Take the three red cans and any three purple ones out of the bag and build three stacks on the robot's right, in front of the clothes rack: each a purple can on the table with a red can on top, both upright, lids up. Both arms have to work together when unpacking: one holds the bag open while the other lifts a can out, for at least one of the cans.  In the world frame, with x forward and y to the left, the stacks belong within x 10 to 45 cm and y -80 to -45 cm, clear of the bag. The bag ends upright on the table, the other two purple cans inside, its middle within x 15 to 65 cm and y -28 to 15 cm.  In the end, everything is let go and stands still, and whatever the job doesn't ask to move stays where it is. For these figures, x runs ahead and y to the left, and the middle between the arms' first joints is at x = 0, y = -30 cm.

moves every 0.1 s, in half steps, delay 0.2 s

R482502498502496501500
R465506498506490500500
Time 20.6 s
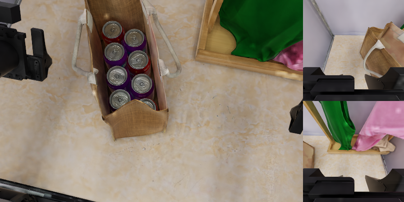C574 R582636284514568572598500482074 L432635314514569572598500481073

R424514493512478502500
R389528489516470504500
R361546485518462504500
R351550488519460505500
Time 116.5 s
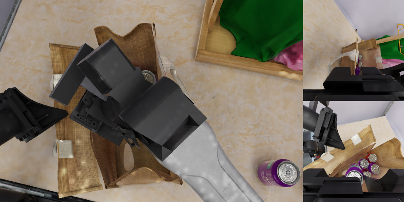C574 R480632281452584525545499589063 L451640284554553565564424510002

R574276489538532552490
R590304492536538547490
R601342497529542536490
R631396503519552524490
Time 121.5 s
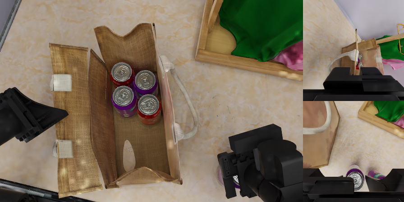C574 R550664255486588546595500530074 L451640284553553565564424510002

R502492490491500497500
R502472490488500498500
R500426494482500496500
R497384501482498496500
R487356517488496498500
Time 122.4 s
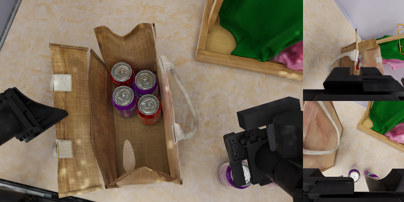C574 R547639262486588545595500531074 L451640284553553565564424510002

R439402544503482503500
R417430546502474505500
R403450550502466505500
R382478548501456504500
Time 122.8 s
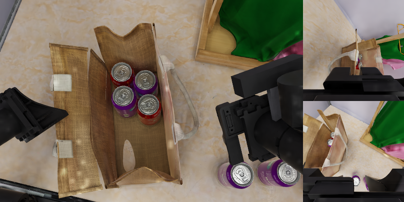C574 R540621272481585550593499536074 L451640284553553565564424510002

R365494549502450505500
R352502544505448508500
R344502541507448511500
R337494538513454517500
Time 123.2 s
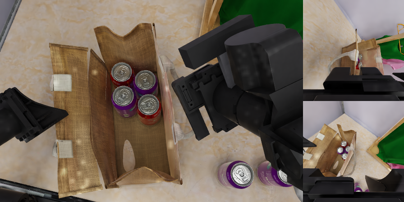C574 R520615284469581549584498555074 L451640284553553565564424510002

R331490536518458521500
R340506524514466520500
R349516523513470517500
R382552521501478504500
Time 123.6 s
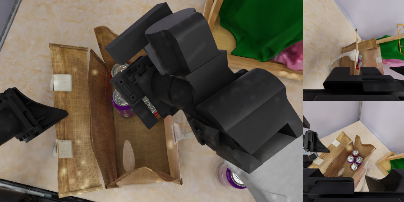C574 R496616289455577545570499571074 L451640284553553565564424510002

R410582518492484493500
R449618511480490480500
R480644503472494466500
R522628499473498463500
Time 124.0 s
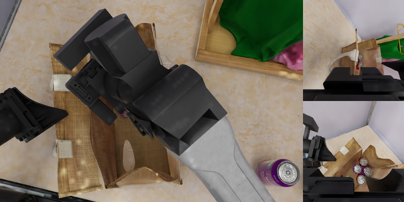C574 R479623292449575542563499578074 L451640284553553565564424510002

R551602500479500465500
R589564501486504469500
R610536508491508473500
R605506521502508484500
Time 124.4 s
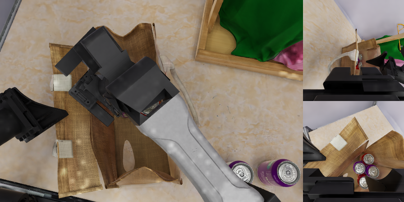C574 R479646292463589528561500579074 L451640284553553565564424510002

R583484530514508492500
R544486520515502499500
R515494516515500501500
R505492517512500502500
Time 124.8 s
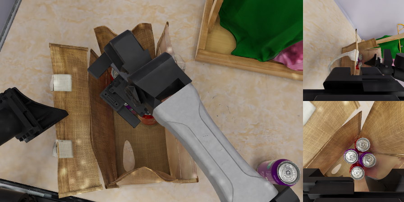C574 R493655292476595522564499577074 L451640284553553565564424510002

R503488514509500503500
R504484512508500503500
R505482508508500503500
R505482508508500503500
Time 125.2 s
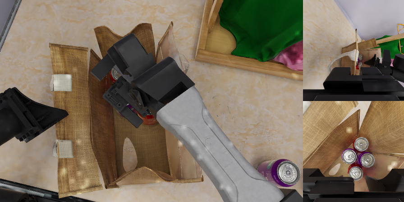C574 R494656293476594525564496577074 L451640284553553565564424510002

R506482507508500503500
R506482507506500502500
R506482507
R507484505
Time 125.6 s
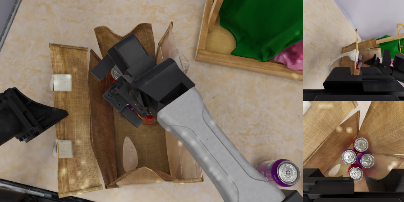C574 R494656294475593526564496577074 L451640284553553565564424510002

R507488505
R505490504
R505492504
R501496503
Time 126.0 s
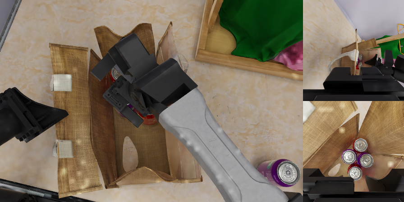C574 R494655294475593527564495577074 L451640284553553565564424510002

R502496501
R502496501
R500496500
R500496500
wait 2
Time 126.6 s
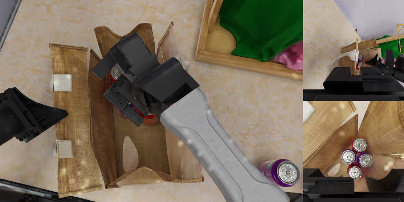C574 R495655294475593528564495577074 L451640284553553565564424510002

R502518501
R503534503
R503550503
R503566503
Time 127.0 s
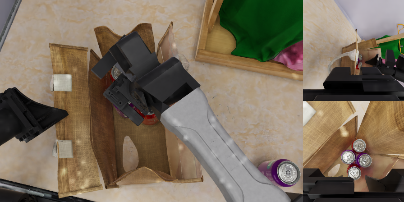C574 R495654295474592529564494576074 L451640284553553565564424510002

R499572502
R496574501
R496562501
R498548499
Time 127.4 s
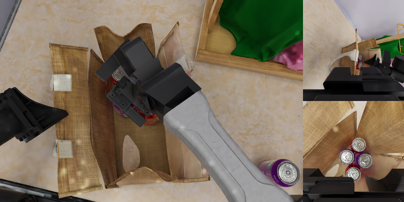C574 R496657295474592530564493576074 L451640284553553565564424510002

R499540496494500498500
R500538494494500498500
R500538494494500498500
R500538494492500497500
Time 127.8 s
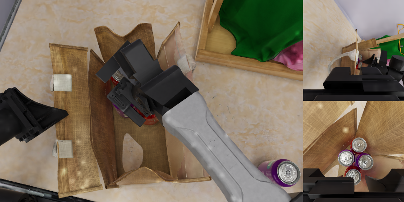C574 R495660296474592531564493576074 L451640284553553565564424510002

R501534492492500497500
R501528492492500497500
R501526492492500497500
R501520492492500497500
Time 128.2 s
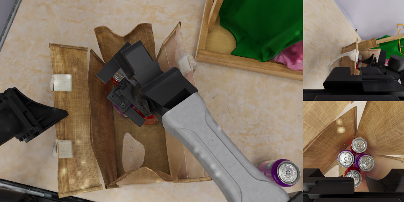C574 R495661296474591531564493576074 L451640284553553565564424510002

R501518492492500497500
R503518492492500497500
R503518492494500498500
R502518494494500498500
R502516494495500496500
R501512496
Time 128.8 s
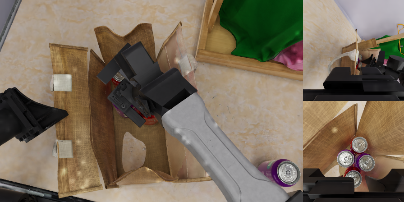C574 R495663296474592531564493576074 L451640284553553565564424510002

R501508496
hold
hold
hold
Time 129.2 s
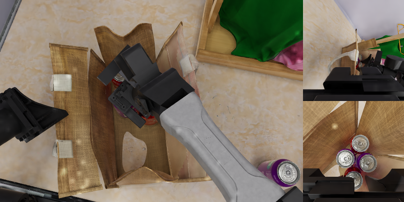C574 R495665296475592529564493576074 L451640284553553565564424510002

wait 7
R501498498498500499460
R499498497498500499460
R500498500500500500460
R502498501500500500460
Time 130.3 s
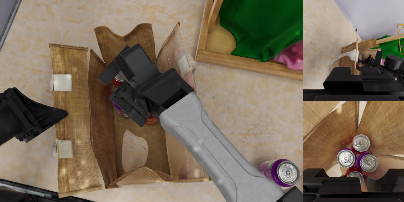C574 R495665295475593528564494577063 L451640284553553565564424510002

R502498501500500500460
R499480496
R500462489
R496422477
R493382466
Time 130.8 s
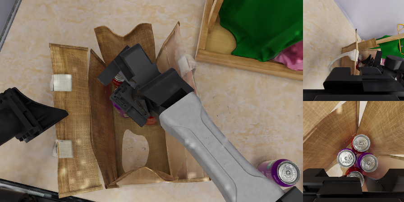C574 R495665295475593528564494577063 L451640284553553565564424510002

R488336468511502510490
R484304475521502518490
R486290486533504533490
R487288489542506543490
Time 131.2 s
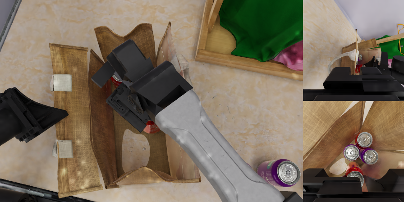C574 R496654289478595522564497577063 L451640284554553565564424510002

R488292491547508551490
R488264491556508563490
R492234499566510571490
R497216503572512577490
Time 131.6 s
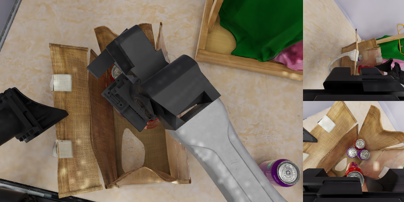C574 R496636287472591530567497574063 L451640284553553565564424510002

R524236509569518572490
R548268509562524563490
R584312514551532546490
R608348518543538535490
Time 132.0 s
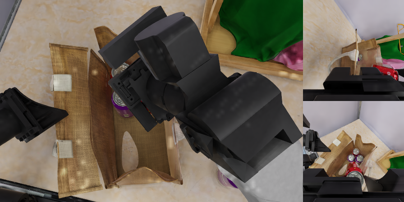C574 R500612286459578548574498567063 L451640284553553565564424510002

R629384515534542523490
R645406504529546515490
R650426480523548508490
R650438463519550505490
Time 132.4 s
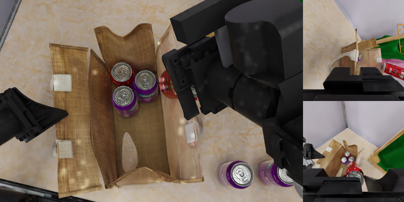C574 R518602289464571560587502550063 L451640284553553565564424510002

R636456441516550502490
R625464431516548502490
R617476419516548502490
R614484416515550499490
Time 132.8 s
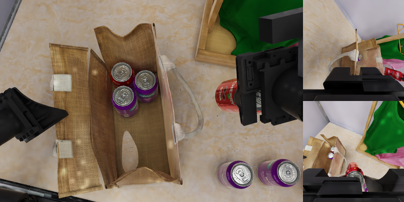C574 R543606283485579559597500524063 L451640284554553565564424510002

R612494415514550497490
R611502417513550494490
R601510426511546493490
R594514436509542493490
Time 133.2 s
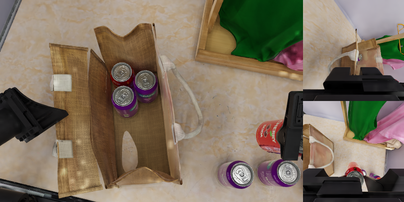C574 R562614266503586550600498498063 L451640284554553565564424510002

R565520462509528493490
R544526484510518495490
R522536504510504495490
R512542519510500497490
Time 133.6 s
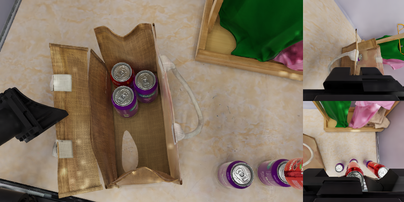C574 R576623252515592535597494475063 L451640284554553565564424510002

R507528532518496496490
R508510543525494494490
R508490548532496495490
R508480548534496493490
